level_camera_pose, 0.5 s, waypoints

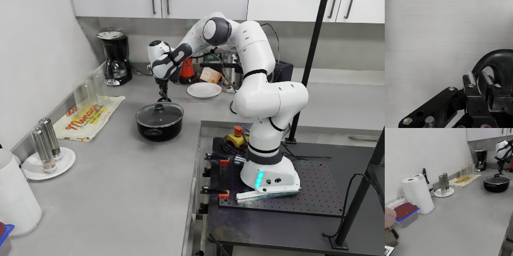R -153 730 1460, 9 98 20, -11 21 -97, 12. Camera 844, 0 54 84, 100 0 0
R462683615509598520489521403012

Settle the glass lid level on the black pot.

R461678614509598519489520403022
